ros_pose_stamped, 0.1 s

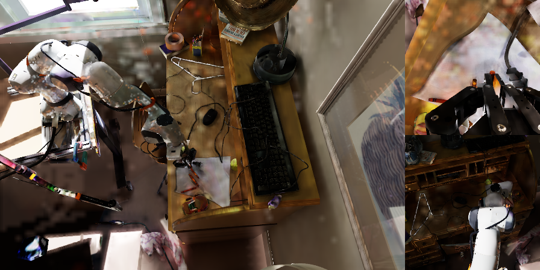R 552 -512 36, 15 -32 -94, 93 37 2, 6. Camera 497 -978 1320, 12 43 -90, 96 -28 -1
pose: {position: {x: 0.5524, y: -0.5118, z: 0.0356}, orientation: {x: 0.551, y: 0.815, z: -0.094, w: 0.153}}
gripper: {position: 0.0060}

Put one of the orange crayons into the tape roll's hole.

pose: {position: {x: 0.5489, y: -0.4642, z: 0.0908}, orientation: {x: 0.570, y: 0.807, z: -0.086, w: 0.125}}
gripper: {position: 0.0000}
